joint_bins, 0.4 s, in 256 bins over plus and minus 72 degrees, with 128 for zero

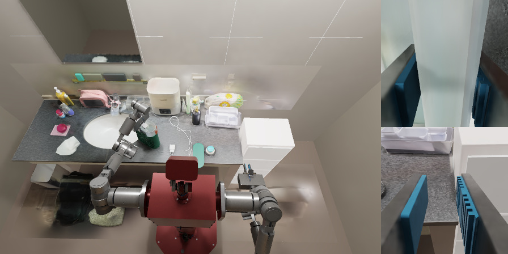R joints 47 -94 80 122 -34 -13 -154, 285 -383 205, 93 1 -38, 0 -100 -1, 21. L joints -147 -91 122 -64 -22 115 93, 519 330 245, 5 10 -99, -85 53 1, 25. Camera -191 -41 1434, 53 2 -85, 4 -100 0

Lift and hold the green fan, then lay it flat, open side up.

128 128 128 128 128 128 128 69 134 130 109 94 121 138 116 0
